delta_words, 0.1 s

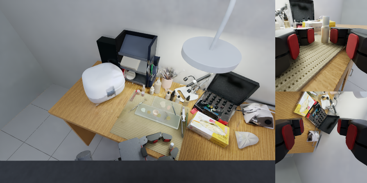R 506 279 207, 0 81 59, -3 -59 81, 106. L 190 733 243, 95 3 31, 30 5 -95, 35. Base. Head 0 50. Camera 758, 0 76 65, 100 0 0

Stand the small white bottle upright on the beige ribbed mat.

R right 0 tipaway 0 L left 12 up 1 near 3 tipaway 0 open 38 B500500500 E500499
